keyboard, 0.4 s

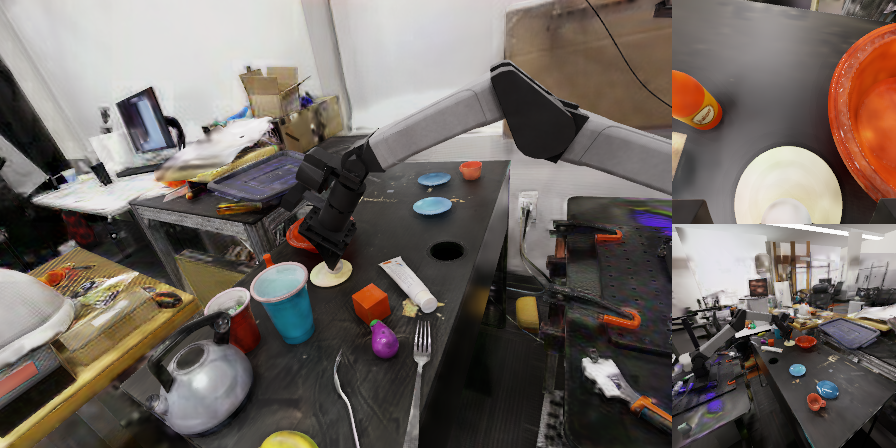R -91 397 574, -54 81 23, 37 -2 93, 33. Camera 439, -11 47 88, 97 22 0

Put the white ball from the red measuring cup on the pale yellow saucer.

> d1 f3 l1 x11
